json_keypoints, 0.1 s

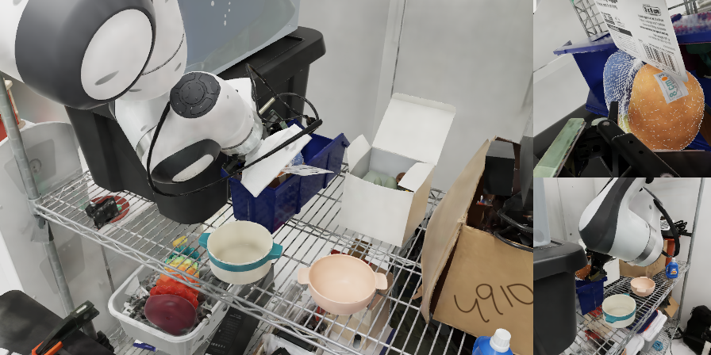R 769 92 169, 71 15 -68, -69 34 -64, 71. Camera 84 -394 672, 68 48 -55, 58 -81 0
{"arm": {"points": [683.3, 74.2, 250.7, 800.2, 76.9, 198.0, 737.9, 107.9, 139.6]}}

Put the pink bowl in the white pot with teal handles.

{"arm": {"points": [677.6, 73.1, 256.2, 794.5, 75.9, 203.3, 731.8, 106.5, 144.8]}}
